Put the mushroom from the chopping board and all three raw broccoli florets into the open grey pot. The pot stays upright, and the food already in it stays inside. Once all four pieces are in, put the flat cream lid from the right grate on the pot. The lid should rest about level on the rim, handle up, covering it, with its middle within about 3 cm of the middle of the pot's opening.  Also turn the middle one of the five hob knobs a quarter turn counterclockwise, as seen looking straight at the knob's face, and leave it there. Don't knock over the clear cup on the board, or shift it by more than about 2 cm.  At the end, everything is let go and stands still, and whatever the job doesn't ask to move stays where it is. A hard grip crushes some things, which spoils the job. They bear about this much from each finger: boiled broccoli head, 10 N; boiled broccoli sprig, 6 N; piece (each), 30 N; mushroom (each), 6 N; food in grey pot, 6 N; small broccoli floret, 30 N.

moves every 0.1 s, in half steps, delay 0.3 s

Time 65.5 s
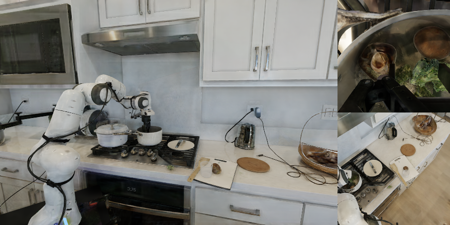C510 R457605563500600499517501598060e403513458

R502504501
R503502503
R503502503
R503502503
R503502503
R503502503
R503502503
R503502503
R503502503
R503502503
R503500503
R503500503
R503498503
R502498501
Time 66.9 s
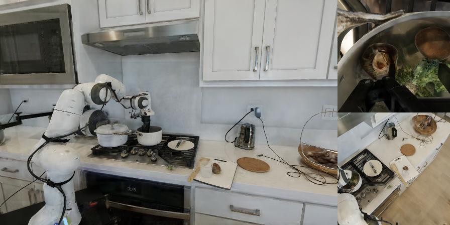C510 R457605562500600499517501598060e403512458

hold
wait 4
R500478500
R500456500
R499416496
R498382492
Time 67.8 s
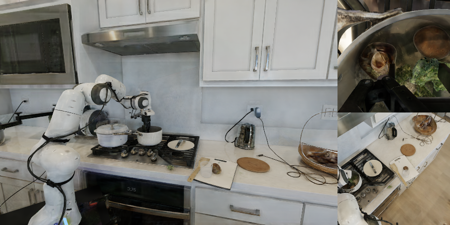C510 R457604563500600500517500598060e403512458

R519366470500498500513
R541362452501496502513
R559404434502494501512
R570446427503490503500
R567482426503488503500
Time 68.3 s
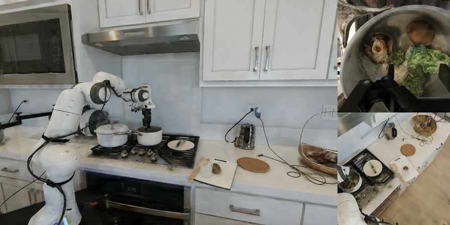C510 R459589563501600501518499598067e403511456

R541500443502488506500
R532506444503488505500
R532508442508486506500
R541506435510486506500
R531504444509488504500
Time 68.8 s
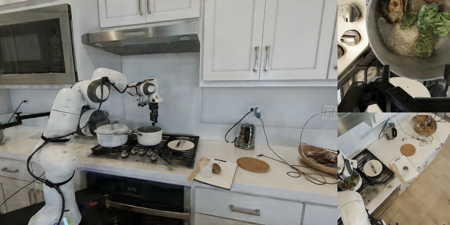C510 R475579552503600502516498599074e405509451

R534504441509490504500
R534506441511488503500
R539508436511486503500
R529508445509488504500
R530508442509488504500
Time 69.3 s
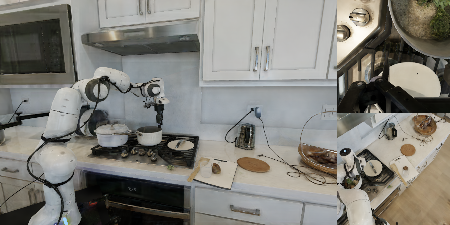C510 R487581542503600504510495599074e407508447

R532510442511488503500
R539512436513488503500
R529510445511490503500
R530510442511490503500
R530510442511488503500
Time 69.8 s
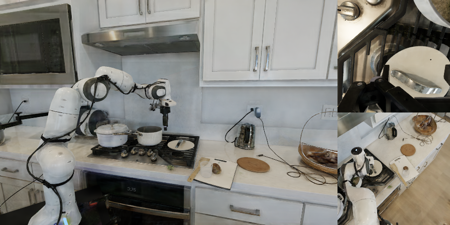C510 R497582533502600507506493600074e409507444

R537512436513486503500
R527508447511488501500
R531510444511490501500
R533510446511488501500
R540512442513488501500
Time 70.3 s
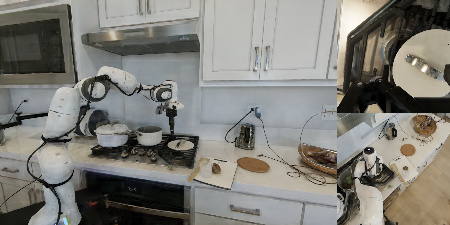C510 R508585521502599511502489599074e411507440

R531512452511490501500
R536514451511490501500
R541518452511488501500
R550520447513488501500
R542516458513490501500
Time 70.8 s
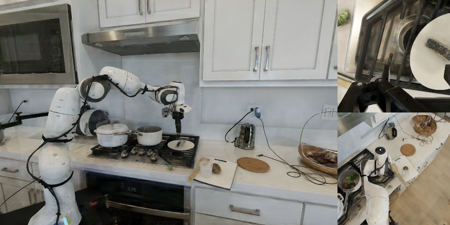C510 R517586510501599514498486599074e414507437

R546514456513490501500
R551512457512488499500
R560512453512488499500
R550510464510490499500
R556510460510490499500
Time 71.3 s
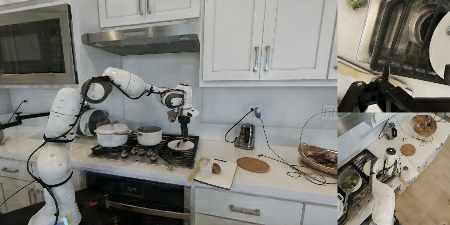C510 R527590498500598518493482598074e418508435

R557510460510488499500
R562512452511486501500
R550510462511488501500
R551510459511488503500
R553510457511488503500
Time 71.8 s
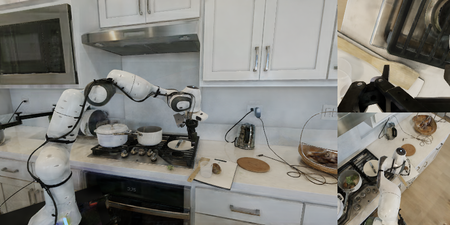C510 R538593488501598521488479597074e424512433

R560510453511488501500
R548508462509488502500
R552510461511488501500
R554512463511488503500
R563516456511486503500
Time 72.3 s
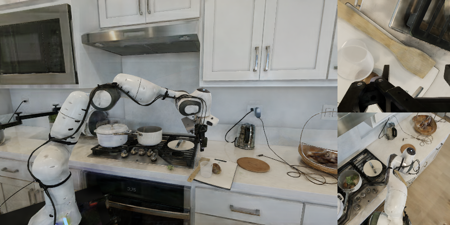C510 R547595478500597524484476596074e431516431

R553514465511488501500
R554516469511488501500
R548516477511488501500
R545514482511488501500
R542512487511490501500
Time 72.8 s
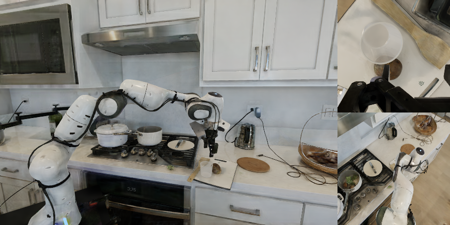C510 R557599467499596527480473594074e439524428

R537508490511492501500
R525502500510492499500
R519500503510492499500
R516498506510492499500
R514498505511492501500
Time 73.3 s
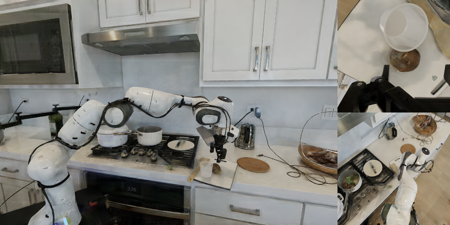C510 R565603461498596529478471593074e446533426

R514498505509492502500
R515500502509494502500
R515502502508494500500
R512500505510494499500
R506496509510494499500
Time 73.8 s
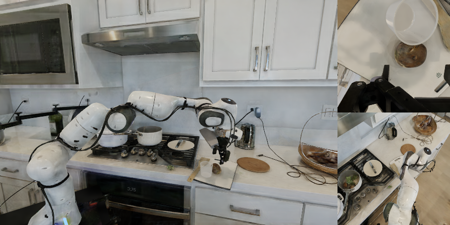C510 R568604459498596530476471593074e449537425

R501492510509494502500
R499490511509494502500
R497490513509494502500
R497490513508496500500
R498492509506496500500
